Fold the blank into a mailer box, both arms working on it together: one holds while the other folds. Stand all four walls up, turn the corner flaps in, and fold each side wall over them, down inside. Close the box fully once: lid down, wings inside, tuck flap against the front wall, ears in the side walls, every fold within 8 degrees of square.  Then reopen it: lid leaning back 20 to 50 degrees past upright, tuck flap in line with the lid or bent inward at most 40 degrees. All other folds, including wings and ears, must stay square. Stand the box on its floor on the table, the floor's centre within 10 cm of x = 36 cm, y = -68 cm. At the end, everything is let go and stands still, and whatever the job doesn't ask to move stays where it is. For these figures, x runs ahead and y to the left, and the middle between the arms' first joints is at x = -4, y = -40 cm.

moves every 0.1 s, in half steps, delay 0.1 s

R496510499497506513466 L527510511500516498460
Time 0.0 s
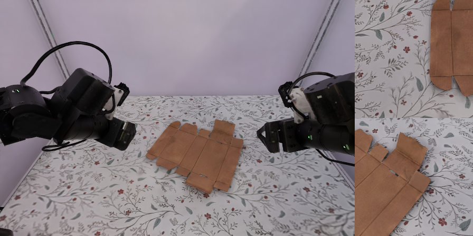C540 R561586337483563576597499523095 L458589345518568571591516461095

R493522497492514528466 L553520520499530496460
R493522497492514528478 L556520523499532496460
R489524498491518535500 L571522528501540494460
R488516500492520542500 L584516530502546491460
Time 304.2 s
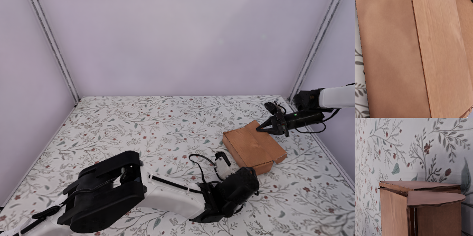C540 R573626380414549514551585515001 L556636340560533573550413499039

R478432494 L494516499499500506500
R478434494 L494516499
R478438494 L494516499499500506500
R476440493 L494516499499500506500
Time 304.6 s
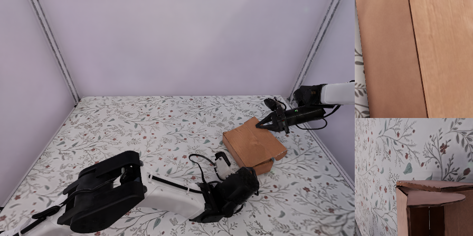C540 R571622380414549514550585514001 L556636340560533573550413499039

R476440491502500500500 L494516499499500506500
R480448492 L494516499499500506500
R487456495 L496516499
R493466495 L494516499499500506500
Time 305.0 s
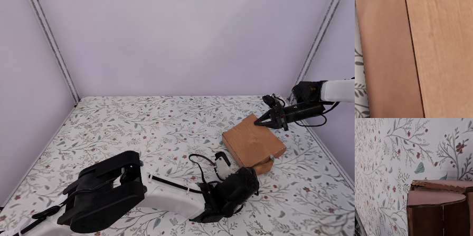C540 R568617379414548514550585515001 L556636341560533573550413499039

R495470497 L494516499499500506500
R495470497 L496516499497502507500
R495470497 L496516499497502507500
R497472496 L496516499499502506500
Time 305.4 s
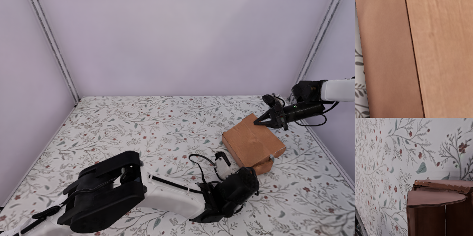C540 R568617379414548514550585515001 L556636341560533573550413499039

R500478498 L494516499
R502488500 L494516499
R502496502 L494516499499500506500
L494516499499502506500
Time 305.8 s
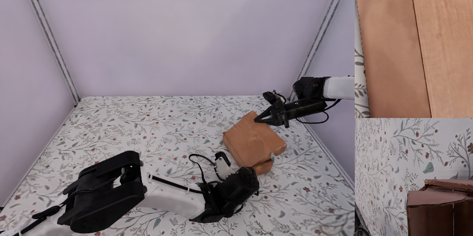C540 R567614378414549514550585515001 L556636341560533573550413499039

L496516499
R494494501 L496516499
R488490500498502500500 L494516499
R482484500 L494516499
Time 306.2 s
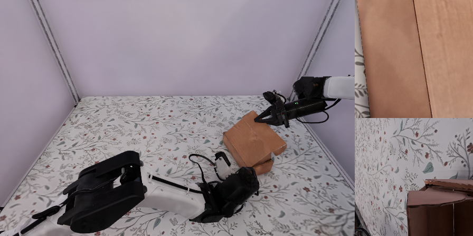C540 R567613378414549514551585514001 L556636341560533573550413499039

R477480497 L494516499
R474482495502502498500 L494516499
R474486495501502494500 L494516499
R476492495502504487500 L494516499
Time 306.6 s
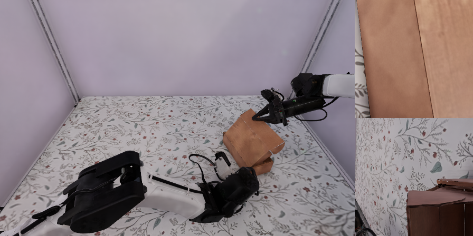C540 R564610377415550514552584515001 L556637341560533573550413499039

R478494494503504483500 L494516499
R480496494505506474500 L494516499
R480498494506506470500 L494516499
R480498494507506464500 L494516499
